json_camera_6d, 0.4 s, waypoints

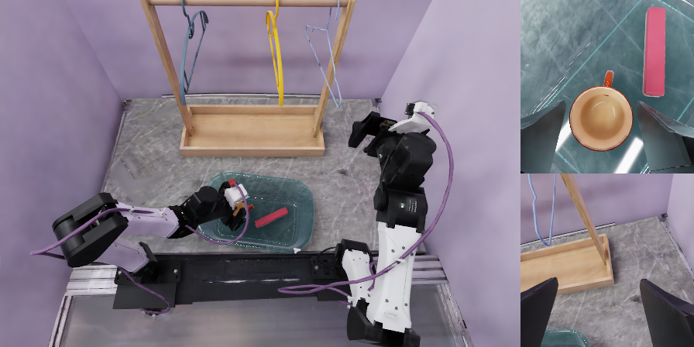R 283 -112 704, 8 -80 60, 97 20 15, 87. L -66 119 961, 74 -14 65, 52 74 -43, 77. Camera 940, 1 -51 -86
{"right": {"position": [0.283, -0.112, 0.704], "rotation": [0.239, -0.569, -0.787, 0.968, 0.204, 0.147], "gripper": 0.087}, "left": {"position": [-0.066, 0.119, 0.961], "rotation": [0.422, -0.658, -0.623, 0.519, 0.739, -0.429], "gripper": 0.077}}

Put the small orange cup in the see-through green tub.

{"right": {"position": [0.283, -0.112, 0.704], "rotation": [0.239, -0.569, -0.787, 0.968, 0.203, 0.146], "gripper": 0.087}, "left": {"position": [-0.090, 0.079, 0.873], "rotation": [0.438, -0.662, -0.608, 0.519, 0.738, -0.431], "gripper": 0.078}}
